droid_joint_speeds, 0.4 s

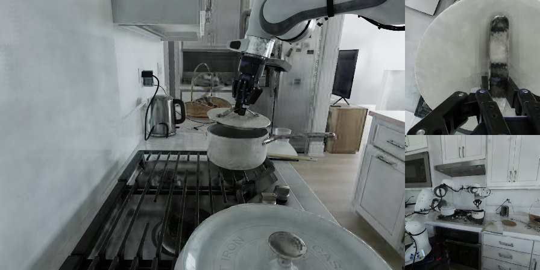R joints -8 22 10 -78 4 108 -67, 711 36 226, 15 13 -98, -91 41 -8, 21. Camera 284 690 391, 63 -71 -31, -74 -67 1

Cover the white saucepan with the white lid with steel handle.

[-0.02, 0.01, 0.03, 0.01, -0.01, 0.00, 0.01, 1.00]
